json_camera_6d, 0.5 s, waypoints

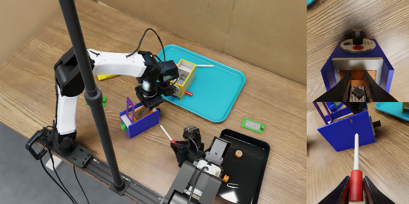R 76 152 1084, -60 -31 74, 80 -22 56, 15. L -16 19 1166, -1 56 83, 54 70 -47, 16. Camera 1067, -1 -56 -83
{"right": {"position": [0.076, 0.152, 1.084], "rotation": [0.009, -0.925, -0.380, 0.799, -0.222, 0.559], "gripper": 0.015}, "left": {"position": [-0.016, 0.019, 1.166], "rotation": [0.844, -0.440, 0.308, 0.537, 0.701, -0.470], "gripper": 0.016}}

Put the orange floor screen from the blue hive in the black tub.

{"right": {"position": [0.110, 0.162, 1.063], "rotation": [0.060, -0.941, -0.334, 0.852, -0.126, 0.508], "gripper": 0.000}, "left": {"position": [-0.009, -0.002, 1.154], "rotation": [0.833, -0.467, 0.298, 0.554, 0.689, -0.468], "gripper": 0.000}}
